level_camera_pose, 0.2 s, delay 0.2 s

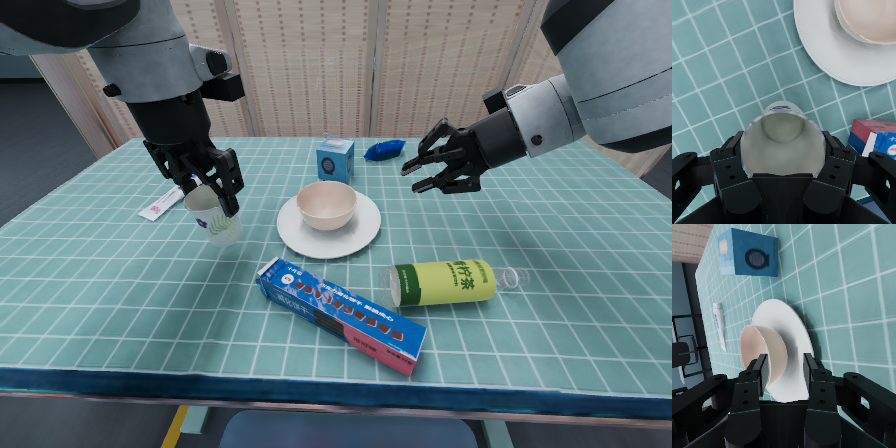R 136 257 403, -75 62 23, 59 79 -18, 32. L -191 240 317, 2 100 1, 91 -1 -42, 64. Camera 362, -1 67 74, 100 2 0
R534564351425562523559579482032 L452560329502600501591499458064

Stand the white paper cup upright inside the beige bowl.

L465553336500600499591500459064
